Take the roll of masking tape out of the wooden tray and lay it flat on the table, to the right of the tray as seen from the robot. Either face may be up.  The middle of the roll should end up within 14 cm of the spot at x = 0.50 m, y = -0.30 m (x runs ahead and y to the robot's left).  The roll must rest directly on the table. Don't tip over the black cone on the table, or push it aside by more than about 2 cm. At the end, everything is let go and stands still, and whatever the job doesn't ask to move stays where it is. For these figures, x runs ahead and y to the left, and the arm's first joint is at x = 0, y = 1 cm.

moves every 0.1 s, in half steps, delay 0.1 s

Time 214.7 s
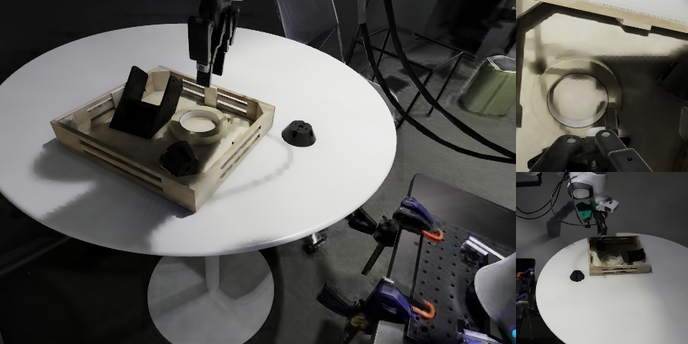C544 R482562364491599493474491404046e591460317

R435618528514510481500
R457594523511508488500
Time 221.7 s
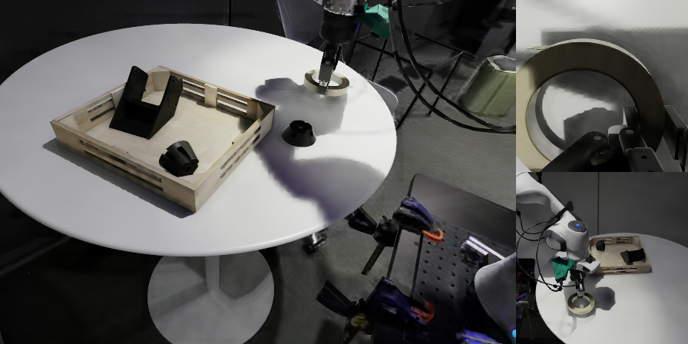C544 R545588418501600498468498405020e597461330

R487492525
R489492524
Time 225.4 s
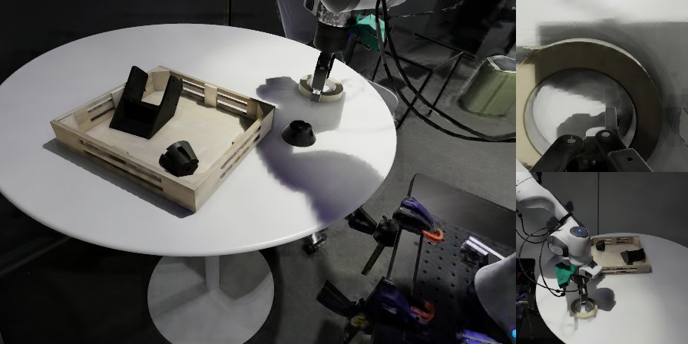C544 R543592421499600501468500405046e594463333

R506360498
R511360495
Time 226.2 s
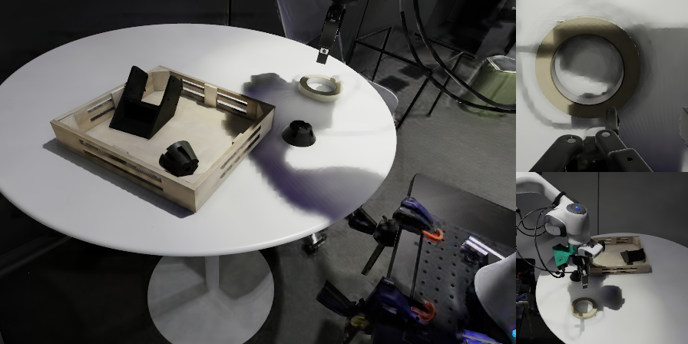C544 R542570421496600500471499404046e603458326

R516490499499506491500
R512490500498504494500
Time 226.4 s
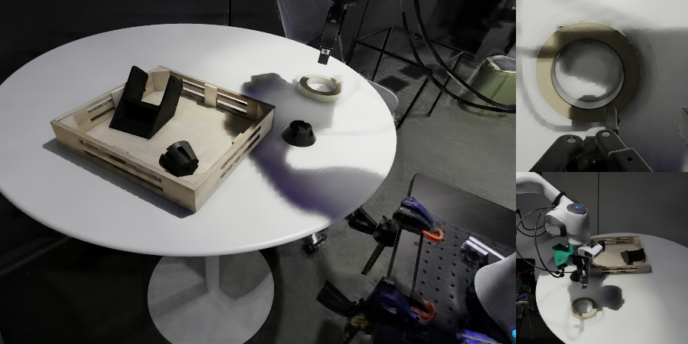C544 R543570421498600500469500405046e603458326

R506490501
R502494499
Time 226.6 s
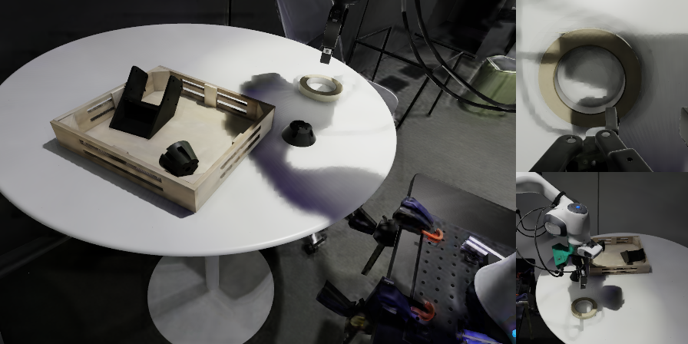C544 R544569421500600500469500405046e603458326

hold
hold
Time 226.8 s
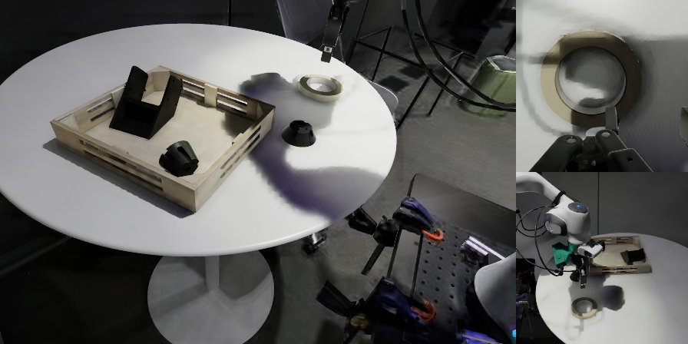C544 R544568421500600500468500405046e603458326

hold
hold
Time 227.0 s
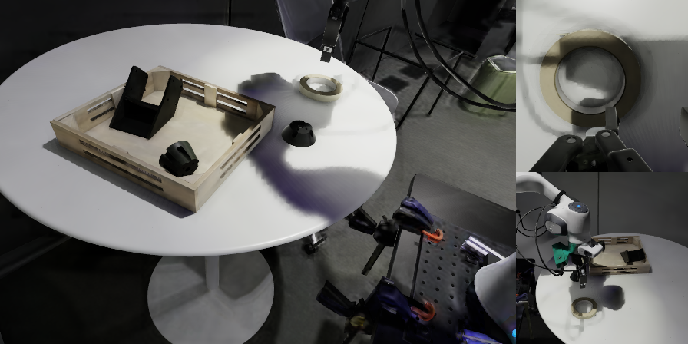C544 R544568421500600500468500405046e603458326

hold
hold
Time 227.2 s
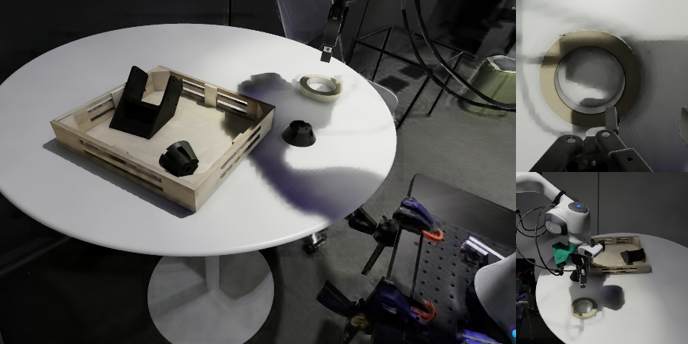C544 R544568421500600500468500405046e603458326

hold
hold
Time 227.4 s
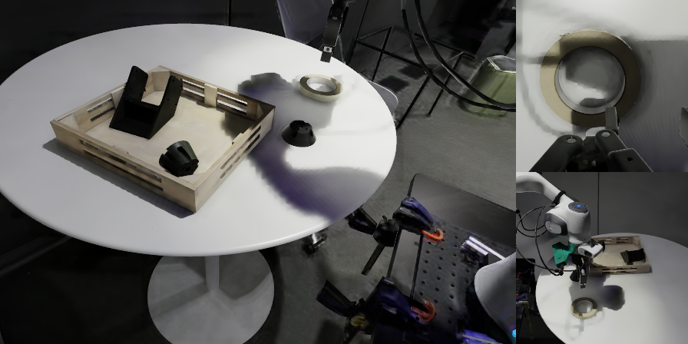C544 R544568421500600500468500405046e603458326

hold
hold
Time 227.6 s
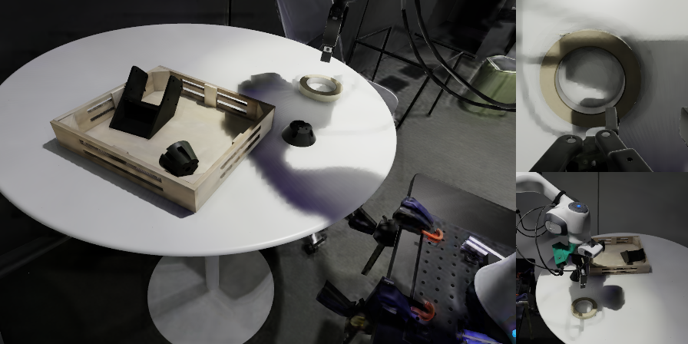C544 R544568421500600500468500405046e603458326

hold
hold
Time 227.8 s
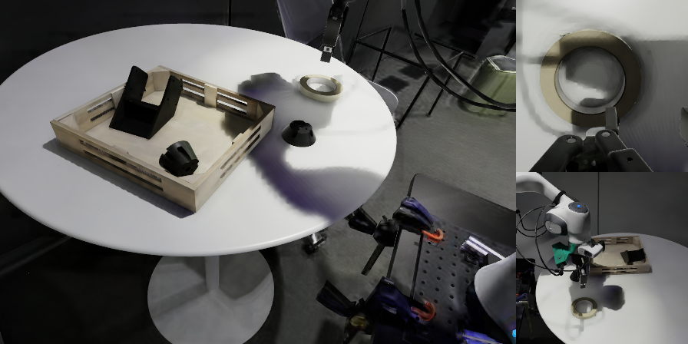C544 R544568421500600500468500405046e603458326

hold
hold
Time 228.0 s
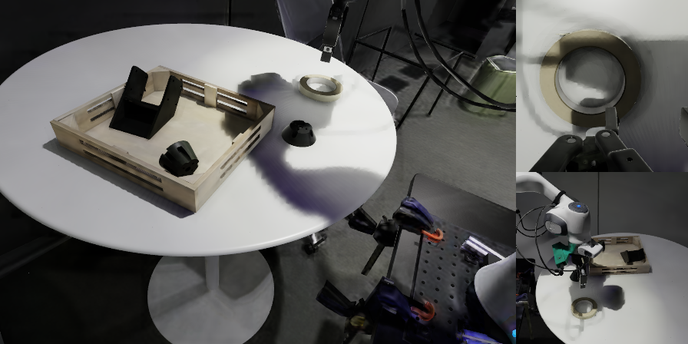C544 R544568421500600500468500405046e603458326

done
